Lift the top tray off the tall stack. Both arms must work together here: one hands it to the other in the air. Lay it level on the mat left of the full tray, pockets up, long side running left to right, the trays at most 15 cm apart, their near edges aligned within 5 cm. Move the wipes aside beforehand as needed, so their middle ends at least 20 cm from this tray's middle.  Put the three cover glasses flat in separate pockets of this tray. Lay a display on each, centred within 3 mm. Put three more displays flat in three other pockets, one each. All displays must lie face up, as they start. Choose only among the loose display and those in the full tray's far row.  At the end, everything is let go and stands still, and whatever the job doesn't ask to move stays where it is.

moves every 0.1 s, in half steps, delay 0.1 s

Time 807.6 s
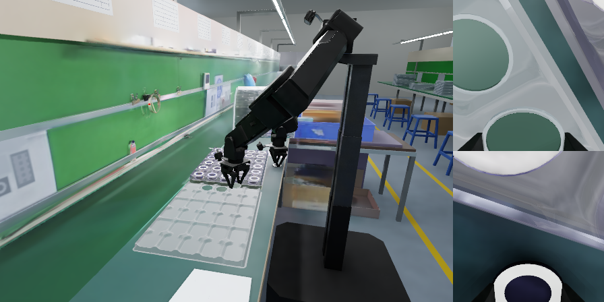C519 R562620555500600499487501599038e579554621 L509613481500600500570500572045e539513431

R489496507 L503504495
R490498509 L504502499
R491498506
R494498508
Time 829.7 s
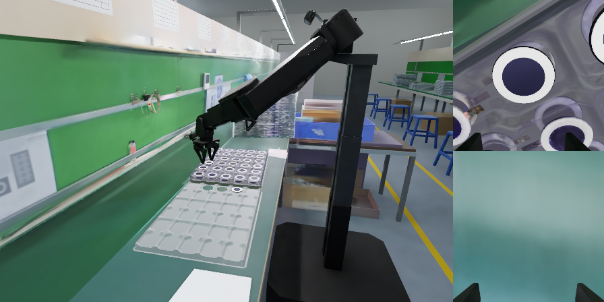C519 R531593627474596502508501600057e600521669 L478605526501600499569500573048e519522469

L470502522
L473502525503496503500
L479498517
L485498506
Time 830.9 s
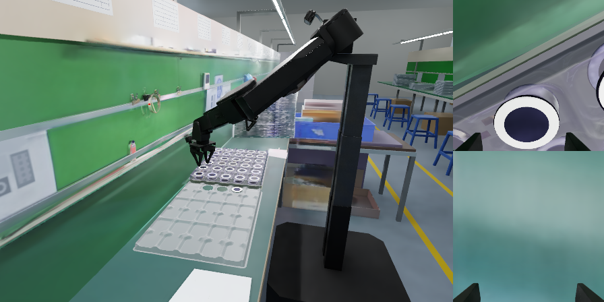C519 R531593627474596502508501600057e600521669 L474610529499600500567501575048e518523476

L501500504
L501500504
hold
L501504504
L502508501
L504510499
L505512497
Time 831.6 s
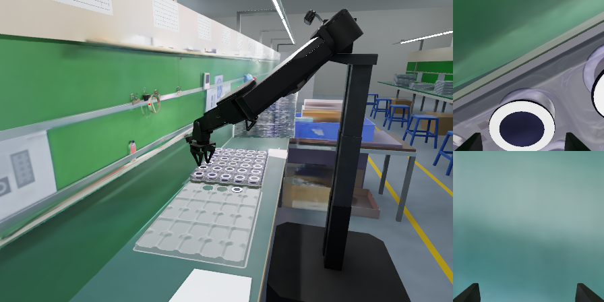C519 R531593627474596502508501600057e600521669 L474610530499600500567500574048e518524477

L503512497
L503512497
L501510498
L501508496
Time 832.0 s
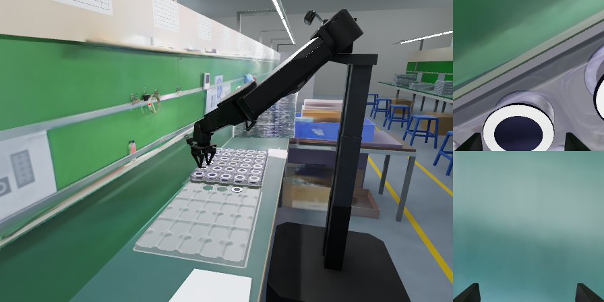C519 R531593627474596502508501600057e600521669 L475612530499600501567500574048e518524477

L499506496
L499506496
L499506496
L501506498
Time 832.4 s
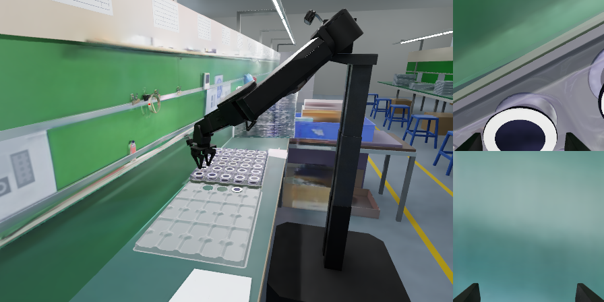C519 R531593627474596502508501600057e600521669 L475613529499600501567500574048e518525477

L500506498
L500506498
L500500500
hold
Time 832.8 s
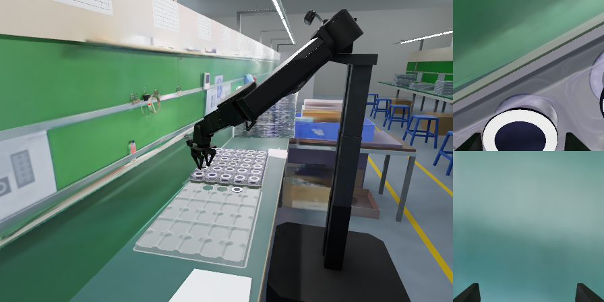C519 R531593627474596502508501600057e600521669 L475614529499600501567500574048e518525478

hold
hold
L500500502500500500486
L500500500500500500486
L500500498500500500493
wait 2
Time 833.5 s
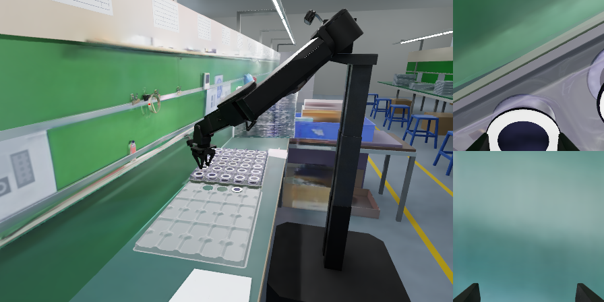C519 R531593627474596502508501600057e600521669 L475614530499600501567500574038e518525477

hold
L496496499500500500506
L492490500
L493478498
L494464493
L504460474
L512460446503504503500
L509466451
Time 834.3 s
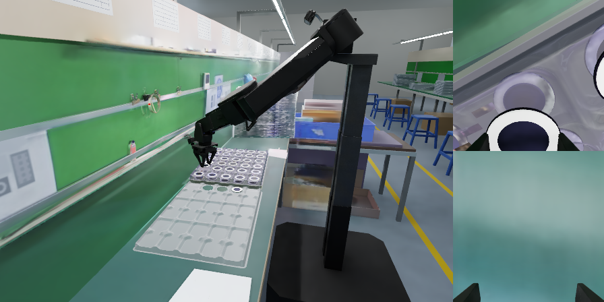C519 R531593627474596502508501600057e600521669 L477610526500600500568500573038e519524473

L517480453
L530490454
L536492444502504500500
L519492450
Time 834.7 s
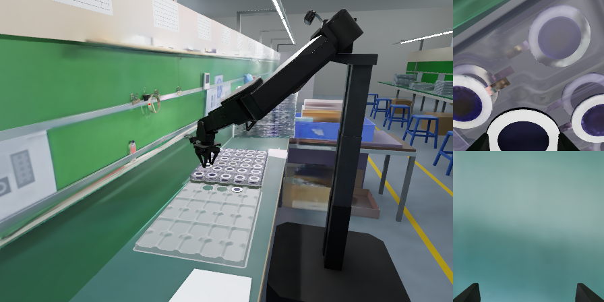C519 R531593627474596502508501600057e600521669 L481607515499600500569501573038e522521460

L516490455502502500500
L524490453
L531490439502504500500e536492436
L518492446e530494452
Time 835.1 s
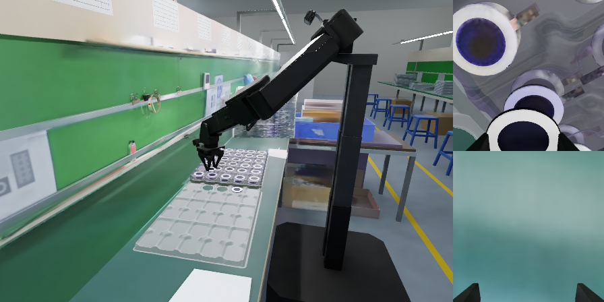C519 R531593627474596502508501600057e600521669 L485607504500600500570501571038e526519451

L518492457
L522486456
L527488442502504501500
L518492446
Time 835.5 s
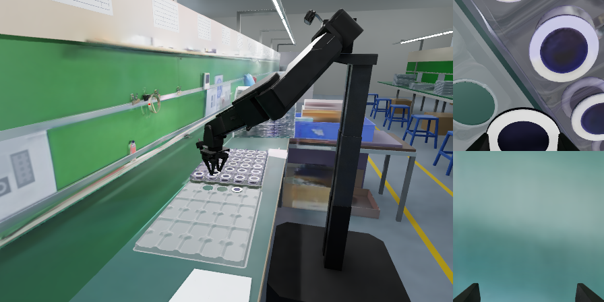C519 R531593627474596502508501600057e600521669 L490606493499600500571501571038e531517442

L515500468
L516506482
L520508481
L513504476
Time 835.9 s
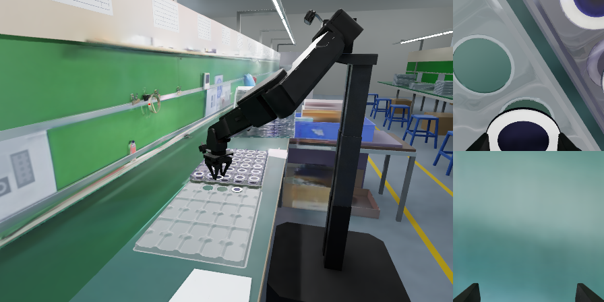C519 R531593627474596502508501600057e600521669 L493608486499600500571501570038e535515437

L505506486
L504510499
L504514501
L505516497
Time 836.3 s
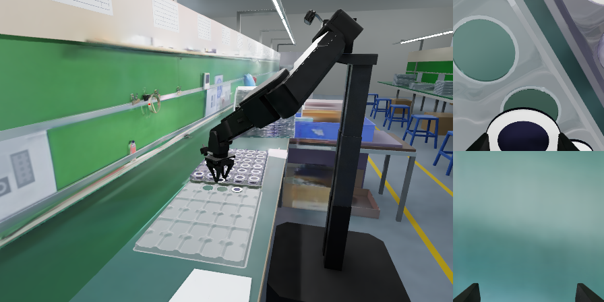C519 R531593627474596502508501600057e600521669 L495609484499600500571501571038e536515435

L506516501
L507516502
L504514501
L502508501
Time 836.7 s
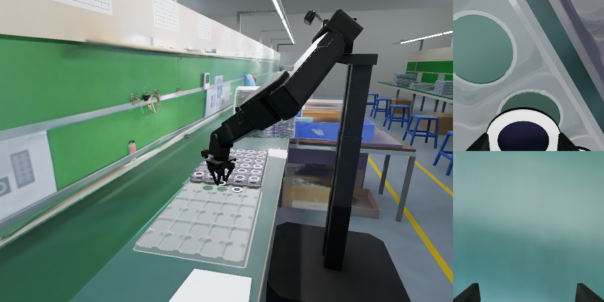C519 R531593627474596502508501600057e600521669 L495612483499600500571501571038e536516436

hold
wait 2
L500504502
L503508503
L504510501
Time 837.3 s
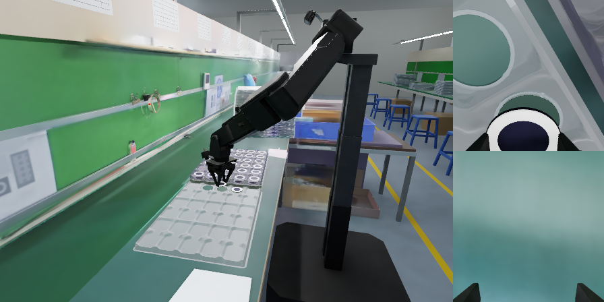C519 R531593627474596502508501600057e600521669 L496613484499600500571501571038e536517436

L504510501
L504510499
L502508500
L504510499
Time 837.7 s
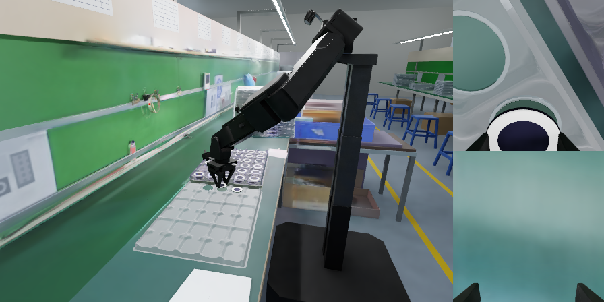C519 R531593627474596502508501600057e600521669 L496615484499600500571501571038e536518437

L504510499
L504510499
L502508500
L502506500
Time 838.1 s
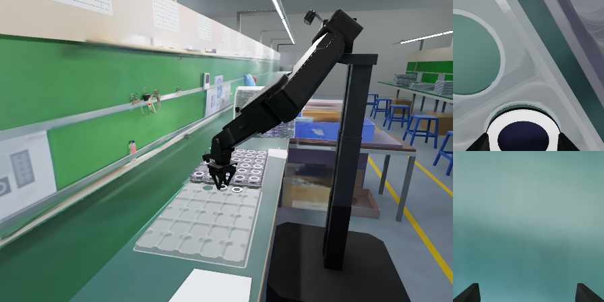C519 R531593627474596502508501600057e600521669 L497616484499600500571501571038e536519437

hold
hold
hold
hold
L500500500500502500514
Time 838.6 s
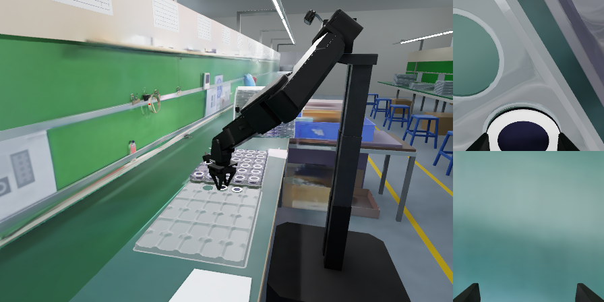C519 R531593627474596502508501600057e600521669 L497617484499600500571501571038e536519438

L500500500500502500510
L500500500500500500505
hold
hold
